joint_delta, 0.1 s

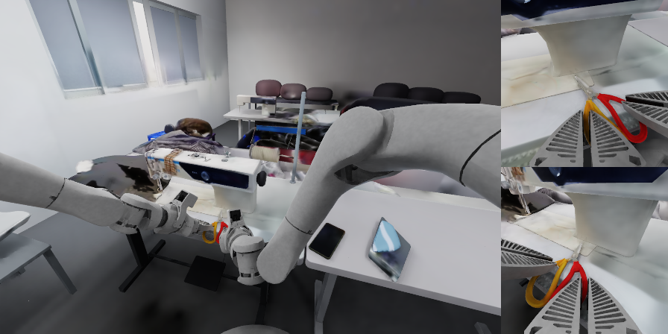R joints 27 9 -151 -104 139 51 -47, 441 100 16, 79 23 -56, 28 -96 -1, 10. L joints -39 57 154 -106 -95 -4 8, 465 189 18, 60 -38 -70, -54 -84 0, 10. Base. Camera -124 24 581, 89 0 -46, 0 -100 0

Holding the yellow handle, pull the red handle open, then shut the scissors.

R507494496493496498509494 L500500500498500500500495 B500500500
